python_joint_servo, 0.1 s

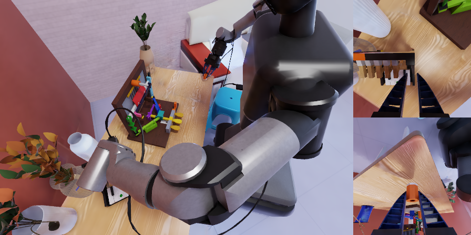R joints 16 -80 22 -77 -140 46 -23, 212 -455 56, 27 42 -87, -84 54 0, 27. L joints -77 67 -92 -61 -63 -52 -41, 488 333 141, 16 -21 -97, -79 -61 0, 22. Camera 220 458 796, 13 -55 -83, -97 -22 -1
right.servo_j([0.276, -1.399, 0.391, -1.339, -2.437, 0.794, -0.405])
right.gripper.move(0.027)
left.servo_j([-1.344, 1.163, -1.609, -1.070, -1.102, -0.914, -0.713])
left.gripper.move(0.022)

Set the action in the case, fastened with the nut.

right.gripper.move(0.000)
left.servo_j([-1.313, 1.126, -1.605, -1.024, -1.092, -0.896, -0.692])
